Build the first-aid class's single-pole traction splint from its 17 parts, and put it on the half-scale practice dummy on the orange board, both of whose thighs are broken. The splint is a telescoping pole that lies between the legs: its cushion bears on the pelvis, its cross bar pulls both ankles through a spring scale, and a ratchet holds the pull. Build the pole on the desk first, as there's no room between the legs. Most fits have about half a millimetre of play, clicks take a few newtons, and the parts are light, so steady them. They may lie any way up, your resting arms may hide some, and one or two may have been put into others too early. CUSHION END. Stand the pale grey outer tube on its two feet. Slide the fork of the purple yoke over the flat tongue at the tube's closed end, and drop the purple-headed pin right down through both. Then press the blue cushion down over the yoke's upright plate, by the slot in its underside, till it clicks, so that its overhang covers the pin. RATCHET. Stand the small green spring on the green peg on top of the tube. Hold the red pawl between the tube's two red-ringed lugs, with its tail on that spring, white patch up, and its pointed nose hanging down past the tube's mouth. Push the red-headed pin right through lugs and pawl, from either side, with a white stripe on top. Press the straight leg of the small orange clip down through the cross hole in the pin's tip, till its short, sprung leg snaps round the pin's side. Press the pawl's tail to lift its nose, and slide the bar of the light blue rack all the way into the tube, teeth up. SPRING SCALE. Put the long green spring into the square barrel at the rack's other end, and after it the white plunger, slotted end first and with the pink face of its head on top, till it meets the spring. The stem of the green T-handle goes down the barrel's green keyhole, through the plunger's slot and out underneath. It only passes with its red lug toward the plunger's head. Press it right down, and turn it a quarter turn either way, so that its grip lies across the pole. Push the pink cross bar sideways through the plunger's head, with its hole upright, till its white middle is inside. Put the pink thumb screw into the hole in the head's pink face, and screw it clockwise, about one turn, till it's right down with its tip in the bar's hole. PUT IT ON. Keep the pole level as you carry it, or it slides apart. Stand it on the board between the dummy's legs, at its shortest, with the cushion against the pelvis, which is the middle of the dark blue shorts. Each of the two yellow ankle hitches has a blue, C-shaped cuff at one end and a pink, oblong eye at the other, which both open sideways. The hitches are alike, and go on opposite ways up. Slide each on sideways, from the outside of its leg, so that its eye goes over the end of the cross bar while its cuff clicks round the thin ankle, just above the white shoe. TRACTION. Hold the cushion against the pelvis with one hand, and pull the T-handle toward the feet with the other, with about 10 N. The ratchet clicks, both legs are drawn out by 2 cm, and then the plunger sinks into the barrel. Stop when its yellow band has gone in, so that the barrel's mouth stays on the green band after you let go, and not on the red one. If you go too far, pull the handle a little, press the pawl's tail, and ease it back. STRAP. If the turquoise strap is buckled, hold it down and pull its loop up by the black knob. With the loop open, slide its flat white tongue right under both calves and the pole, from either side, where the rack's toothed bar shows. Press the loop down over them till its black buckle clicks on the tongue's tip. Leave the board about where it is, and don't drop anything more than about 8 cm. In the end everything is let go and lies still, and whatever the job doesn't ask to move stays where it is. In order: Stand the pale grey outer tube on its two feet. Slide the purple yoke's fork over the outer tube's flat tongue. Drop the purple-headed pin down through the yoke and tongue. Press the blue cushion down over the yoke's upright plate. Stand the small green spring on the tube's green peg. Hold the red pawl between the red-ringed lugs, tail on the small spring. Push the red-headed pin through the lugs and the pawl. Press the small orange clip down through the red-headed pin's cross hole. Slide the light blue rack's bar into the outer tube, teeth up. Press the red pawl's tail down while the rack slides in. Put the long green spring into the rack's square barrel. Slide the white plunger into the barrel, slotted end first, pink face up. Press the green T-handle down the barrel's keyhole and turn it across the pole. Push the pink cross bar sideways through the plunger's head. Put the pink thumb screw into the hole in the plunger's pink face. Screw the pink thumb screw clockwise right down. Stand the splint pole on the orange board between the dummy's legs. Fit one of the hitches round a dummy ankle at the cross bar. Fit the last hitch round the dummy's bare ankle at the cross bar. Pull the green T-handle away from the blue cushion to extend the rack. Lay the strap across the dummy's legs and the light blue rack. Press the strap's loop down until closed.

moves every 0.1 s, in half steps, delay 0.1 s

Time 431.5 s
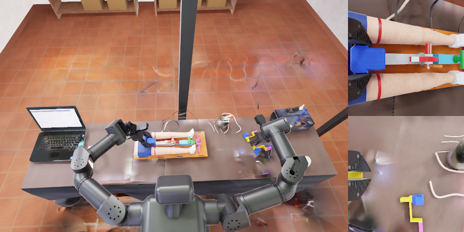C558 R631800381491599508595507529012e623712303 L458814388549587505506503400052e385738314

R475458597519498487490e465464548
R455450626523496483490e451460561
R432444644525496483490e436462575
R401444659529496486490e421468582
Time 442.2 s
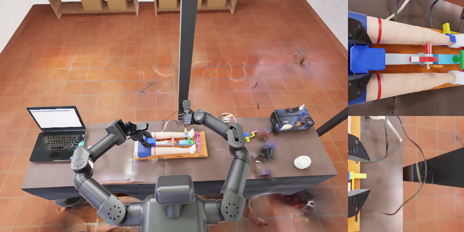C558 R520806422498594534600501505054e578724342 L458814388550587505506503400052e385738314

hold
hold
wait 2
R513496517502504504500e508502498
R553480559509512515500e531506492
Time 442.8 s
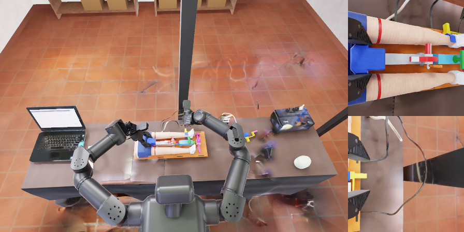C558 R521806423497594534600502505055e581724341 L458814388550587505506503400052e385738314

R616460611521526525500e561512479
R691442641532538530500e586516467
R757430640538542530500e599518453
R808424615541544526500e601516443
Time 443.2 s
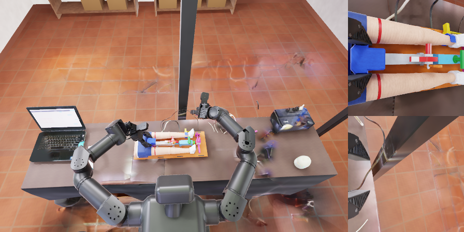C558 R554795448488583555597522487055e592727337 L458814388550587505506503400052e385738314

R701456557523528513500e558510463
R703458529522526507500e552508463
R727446518528524508500e557508453
R700464505518526505500e546506462
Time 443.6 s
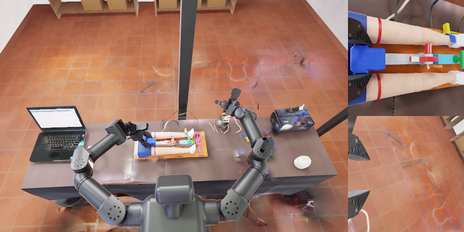C558 R602783458495569572590534474055e605729328 L458814388550587505506503400052e385738314

R643476490512518503500e532504472
R591478493512508501500e521504479
R579488490506510500500e517502483
R516498497
